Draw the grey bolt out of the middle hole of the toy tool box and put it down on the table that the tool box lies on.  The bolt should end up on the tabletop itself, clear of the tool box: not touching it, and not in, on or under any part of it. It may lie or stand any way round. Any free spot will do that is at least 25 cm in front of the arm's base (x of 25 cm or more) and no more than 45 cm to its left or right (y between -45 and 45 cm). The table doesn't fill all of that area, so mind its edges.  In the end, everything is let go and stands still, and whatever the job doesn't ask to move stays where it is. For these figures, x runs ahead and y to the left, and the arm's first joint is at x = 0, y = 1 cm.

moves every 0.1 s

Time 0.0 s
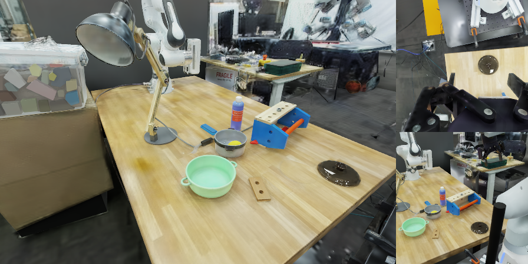C530 R633500368525596491411519458088e669436267

R495506508500497502460
R489512516501495503460
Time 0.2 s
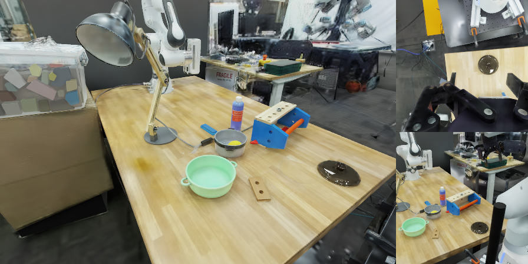C530 R633500368525596491411519458080e669435268

R483520526501493505460
R478526533500492505469
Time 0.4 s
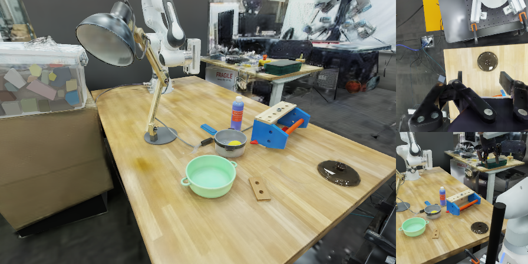C530 R630503372524597493412518455061e668435270

R479526532499493505478
R477527534499493505488
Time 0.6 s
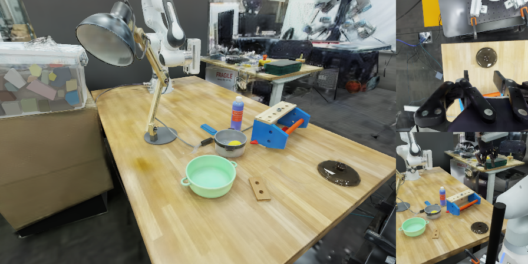C530 R627507376522597494414517453045e666433274

R476527535499493505500
R475526537500493506500
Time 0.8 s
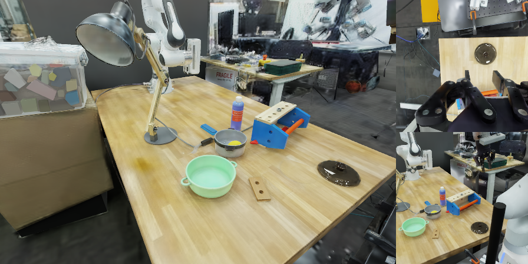C530 R624512381521598495415516450044e664432278

R481517528499494505500
R480516529499494505500
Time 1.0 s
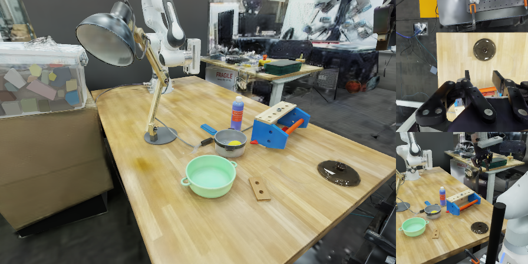C530 R621515384520598495416514448044e662431282

R478517532500494505500
R475520537500494505500
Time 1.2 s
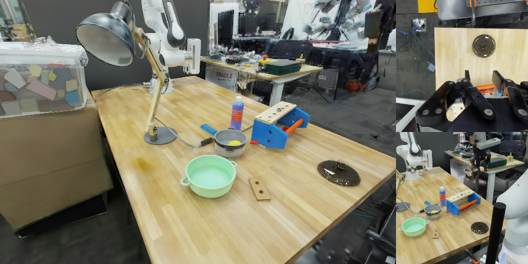C530 R620517387518598495416513447044e661431284

R481515529500495504500
R480517531499495504500
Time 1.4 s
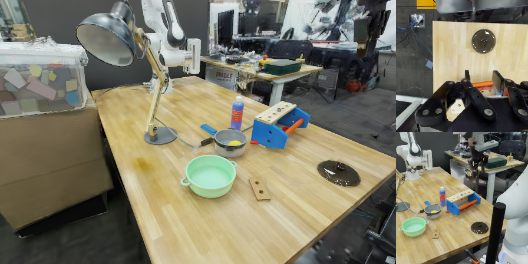C530 R616521392517598496418512444044e658430289

R478519534499494505500
R475521538500493505500
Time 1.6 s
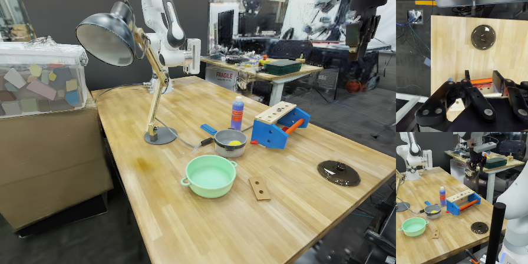C530 R614523395516599497418511443044e657430292

R481516530500495504500
R480518531500495504500
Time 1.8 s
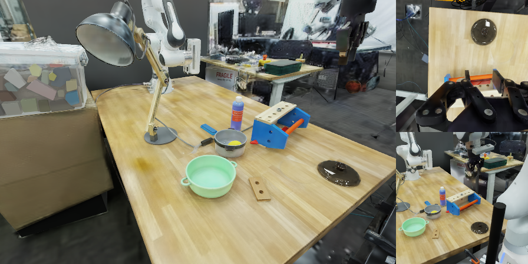C530 R611527400514599497420510441044e653430298

R478519534500494505500
R475521538500493505500
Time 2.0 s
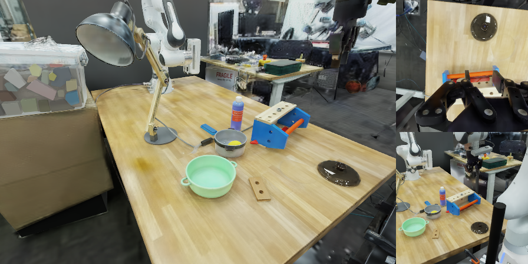C530 R608530403512599498421508439044e651430301

R481516531500495504500
R480519532499495504500
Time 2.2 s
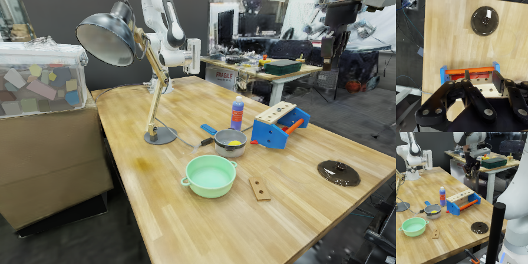C530 R605533407511599498422507437044e648431306

R479520534500494504500
R476523539500493505500
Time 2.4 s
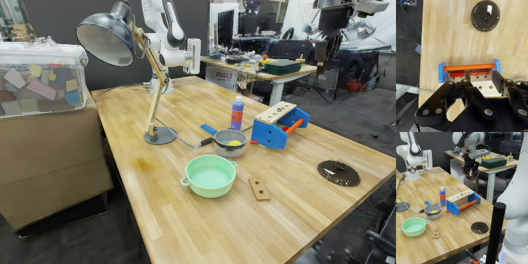C530 R602536411509600498424506436044e646432309

R481517531500494504500
R481520532500494504500
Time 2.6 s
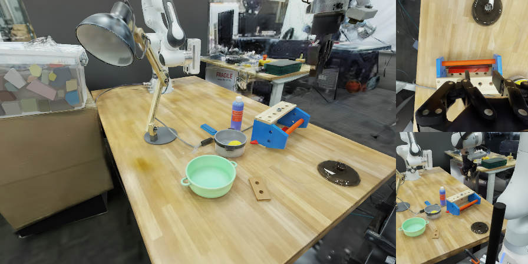C530 R600540415508600498425505434044e643433314

R480523533500494504500
R477526537501494505500
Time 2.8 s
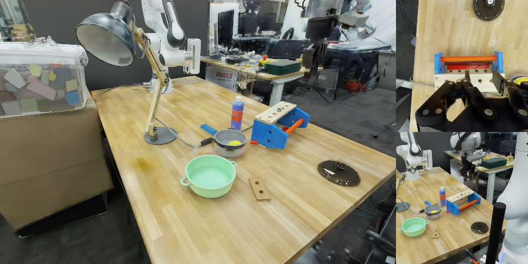C530 R597543418506600499427504432044e641435317

R482520530500495503500
R483524531500495503500
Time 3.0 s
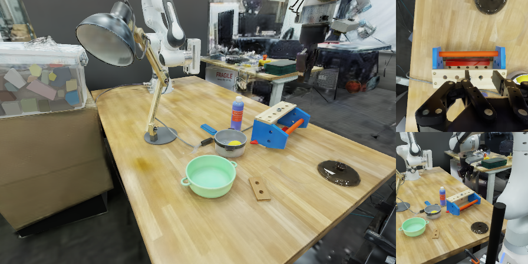C530 R594547422505600499428503430044e638436321

R482527532501494504500
R480530534501493505500
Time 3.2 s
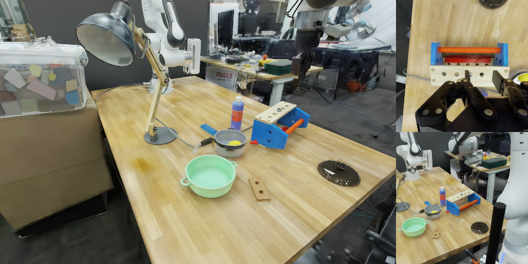C530 R592550425504600499430502429044e636438325

R485524528501495504500
R486524526500496503500
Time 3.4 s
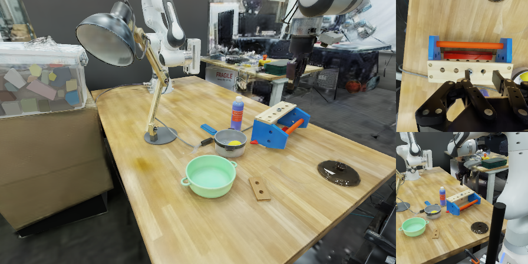C530 R590555428503600499431501427044e634441329

R488521524500497503500
R488520523500497503500
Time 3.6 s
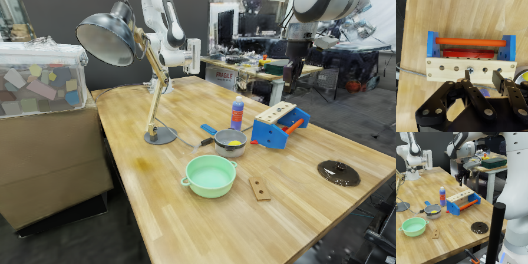C530 R589557430502600499432501427044e633442331

R489518521501497503500
R492513518501498503500
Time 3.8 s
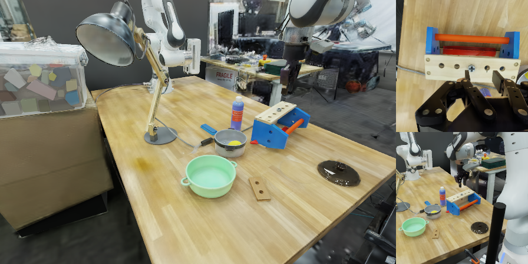C530 R587561432502600499433501426044e631444334

R493511515501498502500
R493509513
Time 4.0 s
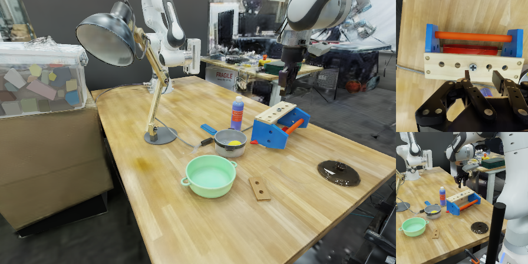C530 R586563433502600500433501426044e630445335

R493508512
R494508512
